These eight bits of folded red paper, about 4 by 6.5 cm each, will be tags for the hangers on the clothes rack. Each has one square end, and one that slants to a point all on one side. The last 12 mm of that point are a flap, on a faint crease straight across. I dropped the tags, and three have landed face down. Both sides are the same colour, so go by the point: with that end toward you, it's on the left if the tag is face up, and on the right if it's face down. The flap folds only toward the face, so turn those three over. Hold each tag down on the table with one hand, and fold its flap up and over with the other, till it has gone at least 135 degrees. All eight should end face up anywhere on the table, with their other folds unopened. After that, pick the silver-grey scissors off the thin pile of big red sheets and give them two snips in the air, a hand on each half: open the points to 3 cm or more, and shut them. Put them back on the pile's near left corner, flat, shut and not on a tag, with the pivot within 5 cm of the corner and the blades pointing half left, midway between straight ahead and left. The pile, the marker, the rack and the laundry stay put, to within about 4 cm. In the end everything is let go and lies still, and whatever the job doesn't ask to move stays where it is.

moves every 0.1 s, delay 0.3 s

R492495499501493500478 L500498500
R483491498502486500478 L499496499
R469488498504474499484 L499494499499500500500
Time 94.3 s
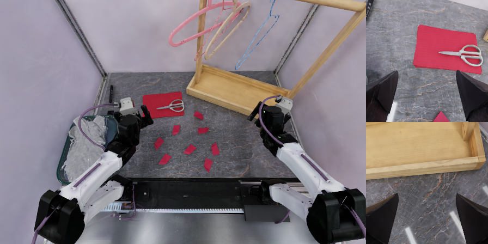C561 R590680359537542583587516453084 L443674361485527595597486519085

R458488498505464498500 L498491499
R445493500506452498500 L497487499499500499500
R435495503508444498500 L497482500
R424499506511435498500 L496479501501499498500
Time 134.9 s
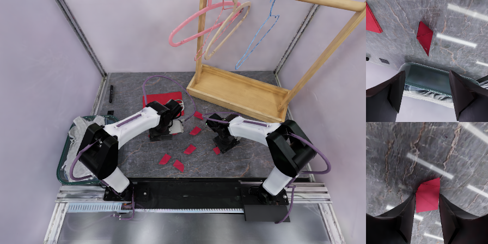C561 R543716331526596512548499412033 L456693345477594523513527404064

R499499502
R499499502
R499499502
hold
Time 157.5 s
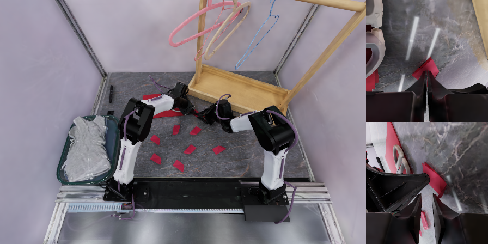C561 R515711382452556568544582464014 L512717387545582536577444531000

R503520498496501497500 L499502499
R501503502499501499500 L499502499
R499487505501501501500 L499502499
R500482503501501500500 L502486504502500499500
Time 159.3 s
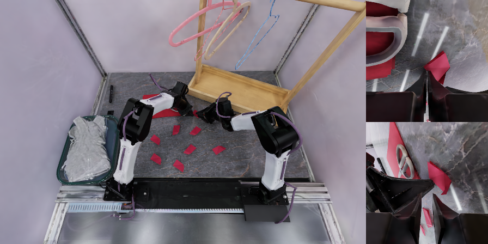C561 R515708382453557567545581462014 L508717383538588530580453537000

L512484512506501494500
L507496506503501496500
L504503501
L502505500
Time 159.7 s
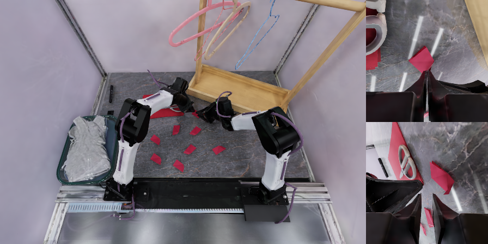C561 R515707382453557568545581463014 L510709386541584535578448534000

L500507499
L499507498
L499508497
L499508497
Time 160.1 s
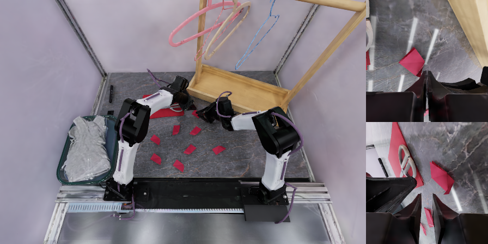C561 R515707382453557568545581463014 L512706388545581538576443531000

L498508497
L498508497
L498507497
L498507497
R506488496500503500524 L482499509498495501500
R512476491500506500524 L466490521498491501500
R517479487500510500537 L480495513498494501500
R521494483498512499521 L502500501499499501500
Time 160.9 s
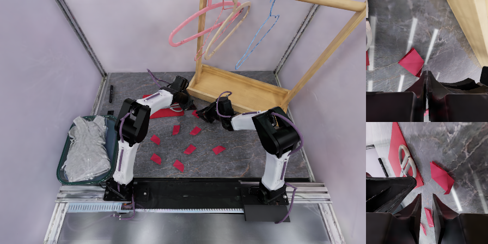C561 R515707382453557568545581463018 L512706388545581538576443531000

R516521485495509498514 L517503494
R508537489493506497500 L520507491500504500500
R502536493494503498500 L513509496
R499534496495501498500 L505511501
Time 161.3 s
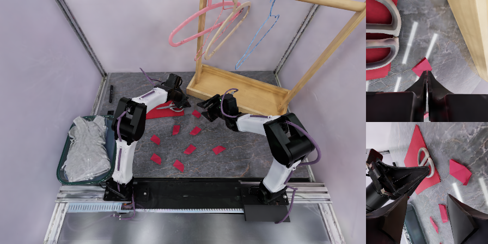C561 R518694382457551574540585465057 L504707393542582539574444537000

R500529496496501498500 L503509501
R501524496497501499500 L503507501
R501519496 L502506500
R500518496 L502506499
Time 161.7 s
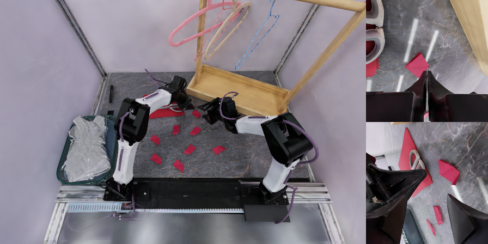C561 R519700380461555574540582460057 L510708390544582538576444533000

R501519495 L502506499
R501520494497500498500 L502506499
R502520494497500498500 L501506499
R502515494497500498500 L501504499
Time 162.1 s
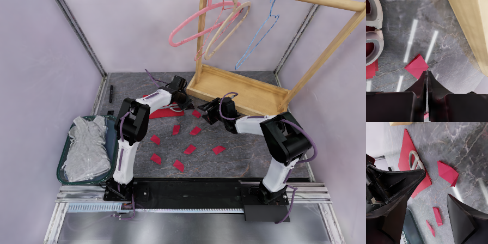C561 R519700381461554574539583460057 L510708390544581538576444533000

R501507497
hold
hold
hold
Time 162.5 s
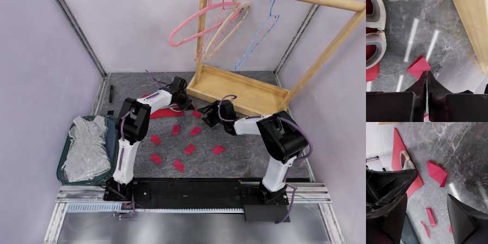C561 R520705379462557572541581458057 L510710390544582537576444534000

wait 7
R499503502 L502502498
R498508504 L503506497
R498513504 L503510497
R498517504 L502512497
R497515504501500501493 L503513498
R496511505502500501493 L502515498
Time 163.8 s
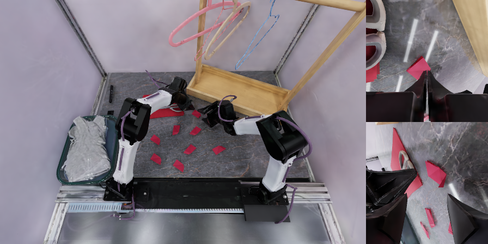C561 R520706379462558572541581457057 L510710390544582538576444534000

R496505505502500501482 L502517497
R496502504501500501487 L502517497
R497501503500500500479 L501516496499500501500
R497499504501500500487 L500515495498500502500
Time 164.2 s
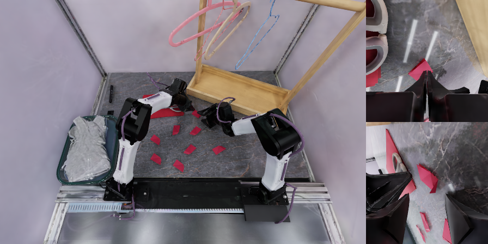C561 R519710380462558572541581457049 L510713390544581538575443534000

R498499505501500500491 L500512495
R498499505 L500509495
R498499505 L501507496
R498499505 L501506496
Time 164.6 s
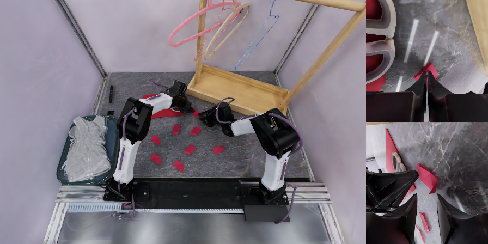C561 R519711380462558572541581457027 L510716390544582538575444534000

R498499505 L501506496
R498499504 L501506496
R499499503 L501506496
R499499502 L500505496
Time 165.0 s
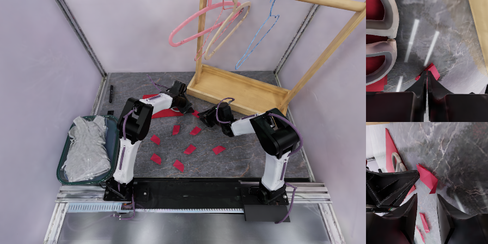C561 R518711380462558572541581457026 L510716390543582538576444534000

L500505497
L500505497
L500505497
L500505497
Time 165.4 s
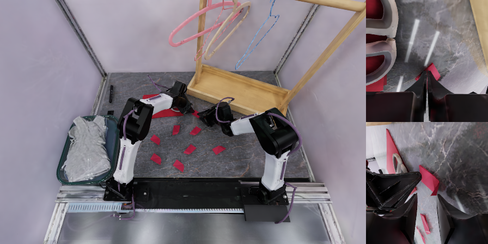C561 R518711381462557572541581458026 L510717389543582538576445534000

L500504497
L500504497
L500504497
L500504497
L500504497
L500504497
L500504497
L500504497
L500504497
L500503498
L500503498
L500504498
R500501501 L500503498
R498501502 L500503498
R497501503 L500503498
R496501503500500500492 L500503498
R496503503500500500492 L500503498
R496504503500500500492 L500503498
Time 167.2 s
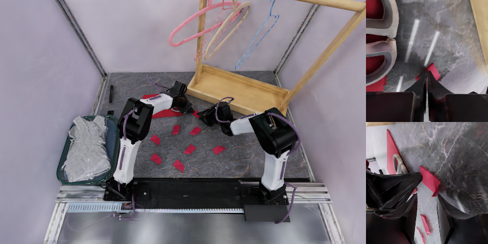C561 R518711381462557573541581458026 L510717389543582538576444534000

R495504504 L500503498
R496506503 L500503498
R496507503 L500503498
R497511501 L500503498
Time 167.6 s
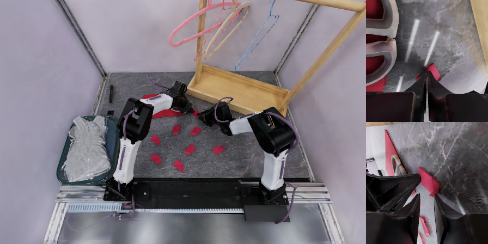C561 R517712382462558572541581457018 L510717389543582538576444534000

R498515500498500500500 L500503498
R498515499 L500503498
R498515498 L499503498
R498514498 L499503498
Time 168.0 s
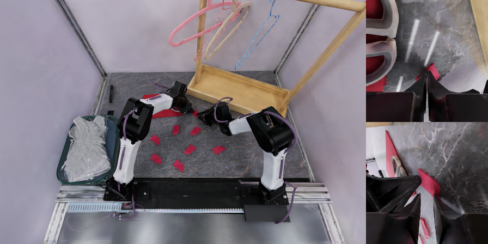C561 R517713382462557573540581458017 L510717389543582538576444534000

R499514498 L499503498
R497498501500500500500 L500503498
R495482504502500502500 L499503498
R496477503 L503487502501501498500
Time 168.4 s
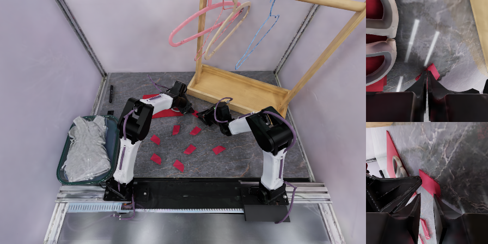C561 R517713383461556573540582459016 L510717390543582538576444534000

R497473501500500501500 L507472506504501496500
R499478498499500500500 L504468503502501498500
R502484495497500498500 L501465501501501500500
R503490495497500498500 L501466501
R503495495497500498500 L501467503
R502494496 L500467507504500497500
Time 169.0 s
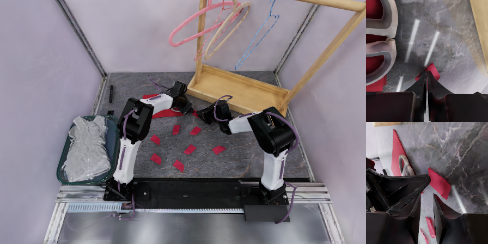C561 R515709384461555574540583460016 L510717389543583537576445535000

R502492497 L500467509504500497500
R501490498 L500467509504500497500
R501490498 L500467509504500497500
R501491498 L501467510506500496500
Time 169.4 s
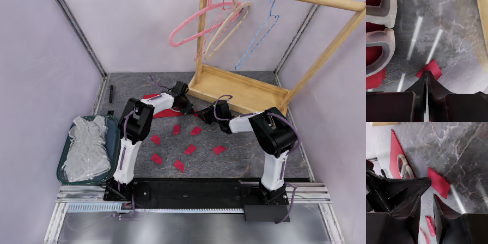C561 R516709383461557573541581458016 L510716387541584535577448536000

R501493499 L502468513507500495500
R501498499 L503470513508500495500
R501502499 L503476512507500496500
R501503499 L502486508504500497500
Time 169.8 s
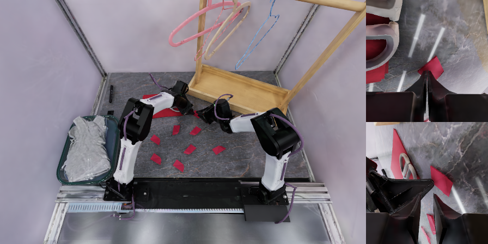C561 R516707383461557573541581458016 L510715386540586532578450537000

R500502500 L500497506
L499503504
L498505503
L497505503
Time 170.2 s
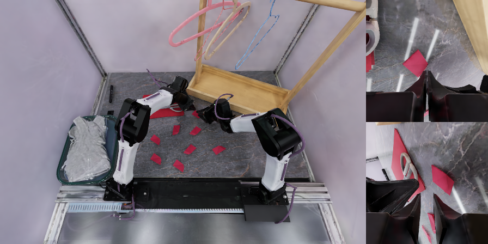C561 R516706382462557572541581458016 L511707388543582537576445534000

L497506502
L498506501
L499506499
L500506498
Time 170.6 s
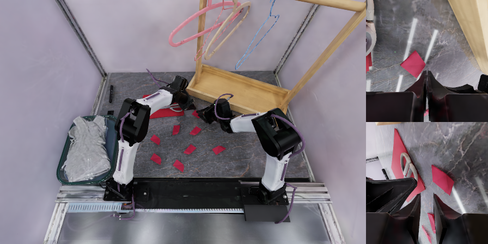C561 R516706382462557572541581458016 L512707389544581538576443533000

L500506498
L500506498
R495497490500499501500 L491503493497500503500
R490492480499497501500 L483500487496500505500
R479487465499493501508 L468497476492500509500
R472483452498491501508 L453493466489499512500
R463484443497489501515 L438487455486499516500
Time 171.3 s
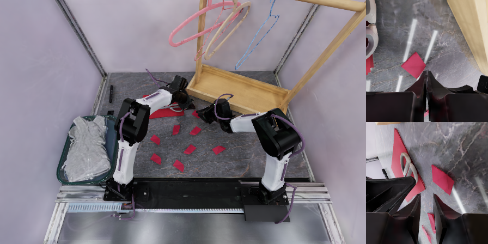C561 R515706382461557572541581458016 L511707389544581538576444533000

R458488439495488501510 L430482449486499518500
R453496439494487501516 L423486443484500520500
R451501439493487500510 L419494436482500522500
R448506444493487500516 L418502433480500523500
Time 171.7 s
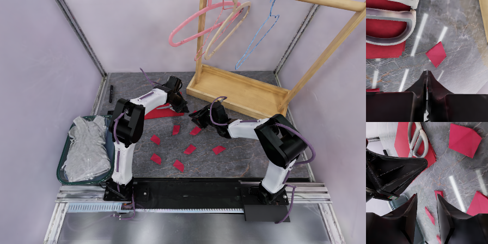C561 R504699369452555568543583464030 L499706383537588530580454538000

R445505450494488500510 L418507432479501524500
R443504463495490501513 L426508436480501522500
R444510470495491500507 L432508441482502520500
R454520479495493498500 L444510449484502517500
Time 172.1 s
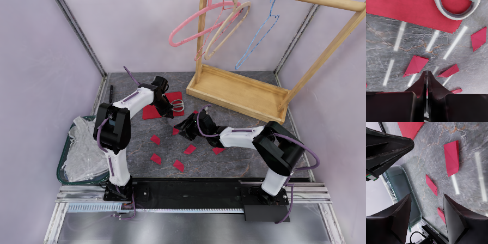C561 R485697350440557557548582469048 L478703369521596519585472544000

R462526484495495498500 L454511456487502514500
R477526494496498498500 L469511467490502511500
R488525501497500498500 L481511475493501508500
R495519504 L488507482496501505500
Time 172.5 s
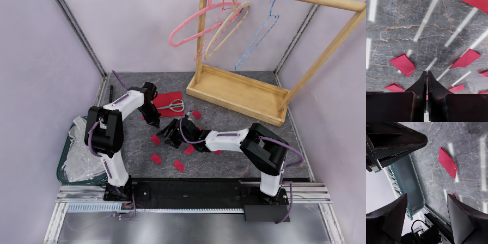C561 R466697339432556548550583474057 L460706357506600505588492547000

R496514506 L491507485496500504500
R496508505 L492505487497500504500
R497504505 L493502488497500504500
R498502505 L492502488497500504500
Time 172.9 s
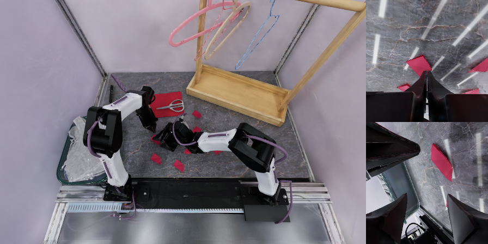C561 R462704338433559545553580472057 L456709353502600501589498546000

R498501504 L492502486496500504500
R498501504 L492502486496500504500
R498501504 L492502486496500504500
R498502504 L493500487496499503500
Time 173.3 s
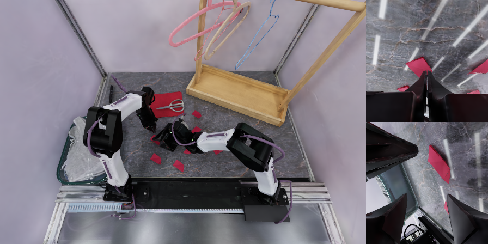C561 R462705338433560545553580472057 L456710353501600502589498545000

R499501503 L496498491498500502500
R500501503 L497496495
L499496497
L500498498
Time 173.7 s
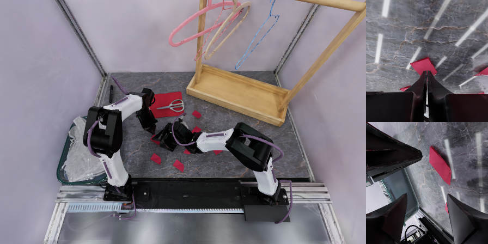C561 R461705339433559545552581472057 L454711351499600499589501545000

L500500499
hold
hold
R499506499 L498502498
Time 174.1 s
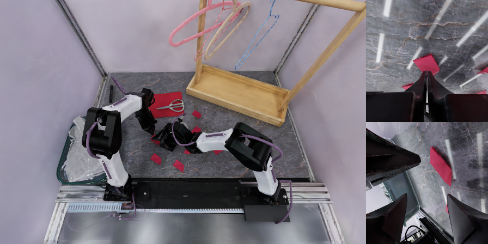C561 R461705339433559545551581472057 L454710350498600499589502545000

R498512498 L496503497
R497517499 L497504498
R498519500 L498504501
R497515502 L500504504
R495510503 L501504504
R495509503 L501503505
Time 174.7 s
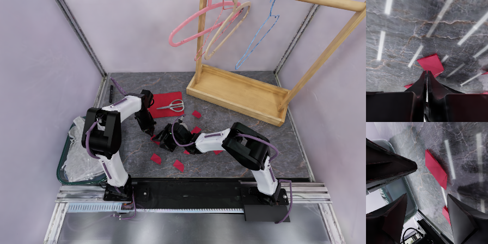C561 R461709339433559545552580471057 L453711348498600497589503545000

R495509503 L501503505
R497509502 L501503505
R498509502499500497500 L501503505
R501508500499500496488 L501503505
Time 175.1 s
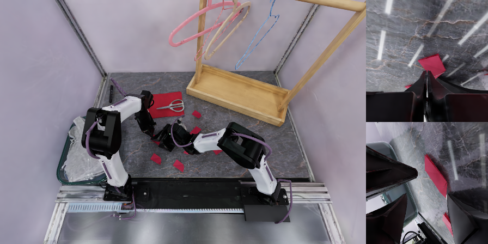C561 R458710341432557546549582472057 L452712347498600496589504545000

R503508499499499496488 L501504505
R504507497499499496480 L501505504
R505506497499499496488 L500506503
R504506496499499496485 L500510502
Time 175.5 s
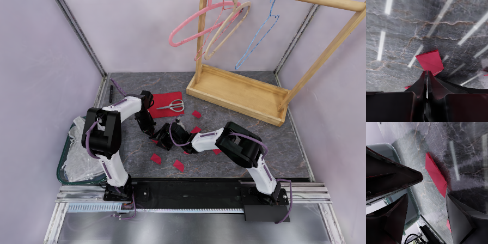C561 R456710342431556547548583472055 L452712348498600497589503545000

R505506497499499496492 L500513501
R504506497499499496493 L499517500499499501500
R504506497499499496500 L499520499
R504506497499499496500 L499518500
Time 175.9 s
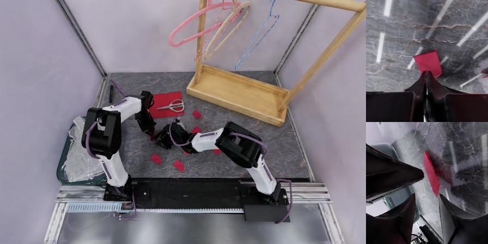C561 R456710342432556547549583472031 L452713348498600499589502545000

R504505497499499496500 L499515500
R504504498499499497500 L499512500497500501500
R503503498 L499511499497500501500
L499510499497500501500
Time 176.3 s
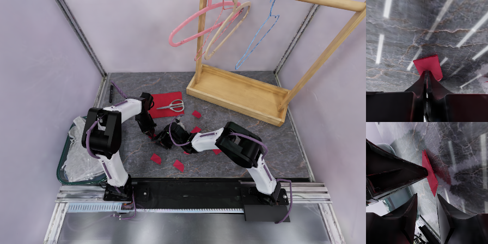C561 R457711342432557546549582471026 L452715348498600500589502545000

L499510499497500501500
L499508499
R500498500 L499507500
R499498500 L499506500
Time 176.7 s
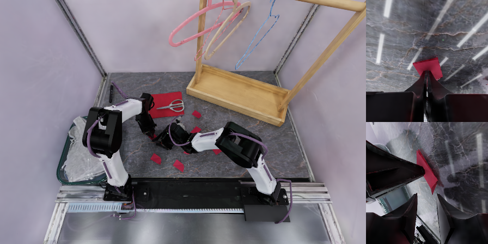C561 R457712342433559545552581471026 L452717348498600499589502545000

R499498499 L499506500
R499498499 L499505500
R500498500 L499505500
R500498500 L499505500
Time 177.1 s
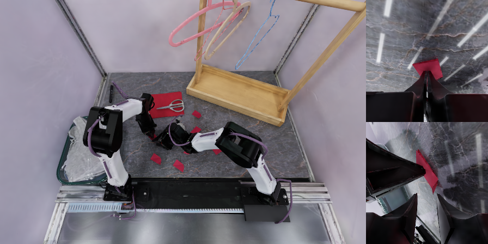C561 R457712341433559545552580471026 L452717348498600498589503545000

R499498500 L499505500
R499498499 L499505500
L499505500
R500498499 L499505500
L499505500
R494498502500500501495 L499505500
R489498505500500501495 L499505500
R488499506500500500495 L499505500
R490503506 L499505500
R496514502499500498495 L499505500
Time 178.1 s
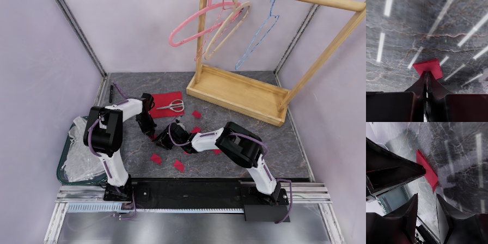C561 R457712342433559545552581471023 L452717348498600498589503545000

R500523500498500496500 L499505500
R500526500498500496495 L499505500
R499523501498500497500 L499505500
R498521501 L499505500
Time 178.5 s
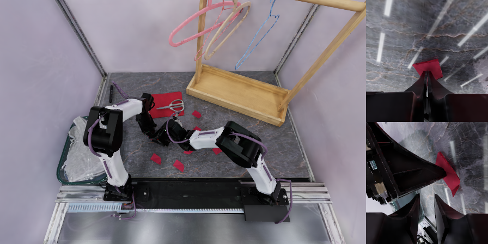C561 R453707344431556546549583473018 L452717348498600498589503545000

R499519501 L499505500
R500520500 L499505500
R500522500499500498500 L499505500
R500519500 L499505500
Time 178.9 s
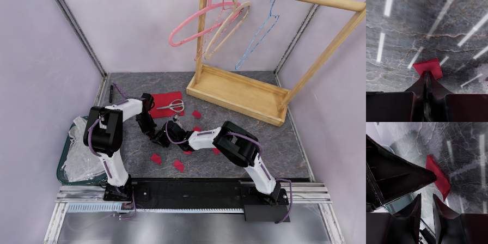C561 R453711344432558546551582472015 L452717348498600498589503545000

R499516501 L499505500
R500514501 L499505500
R500514501 L499505500
R497498502501501501500 L499505500
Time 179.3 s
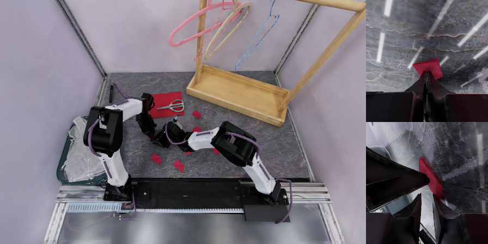C561 R453714344433559545552581471015 L452717348498600498589503545000

R494482503502501503500 L499505500
R496477503501501503500 L502489503501500499500
R497472502501501502500 L505474506503500497500
R500476501500501500500 L503471504501500498500
R501479500500501499500 L501468503501500499500
R500482501 L501473501
R501487501 L501478498
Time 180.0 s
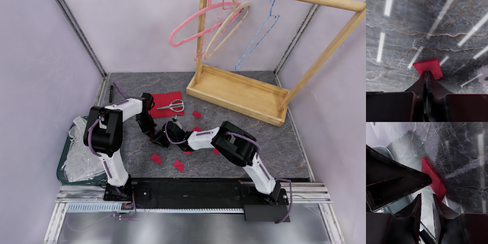C561 R453713344433559545551581471015 L452716349498600498589503545000

R500488500 L501481500
R500487501 L502481502503500499500
R499487501 L502481504504500499500
R499486502 L502481504504500499500
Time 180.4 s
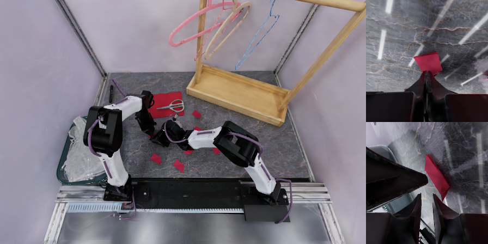C561 R453711344434560545553580471015 L452713348497600495589505545000

R499487502 L502483505504500499500
R499489502 L502488504503500499500
R499494501 L502496501
L501502498
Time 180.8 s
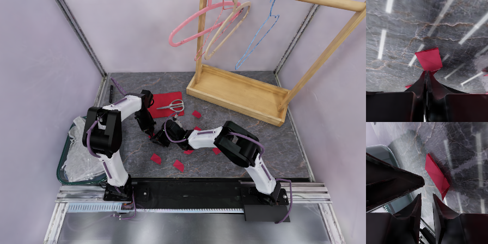C561 R454710344434560545553580471015 L452711348498600496589504545000

R500503500 L501503498
R500503499 L501503499
R499502499 L501503499
R499502499 L501503499
